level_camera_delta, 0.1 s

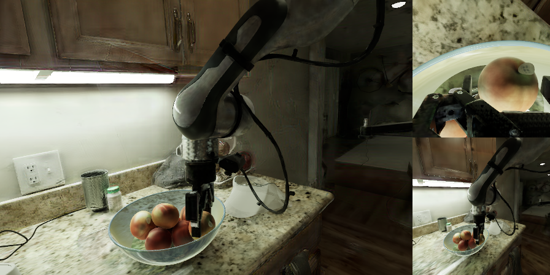R -29 305 485, -3 99 -16, -28 -16 -95, 82. Camera 380, -1 17 99, 100 7 0

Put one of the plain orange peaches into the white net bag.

R499503501499500503499
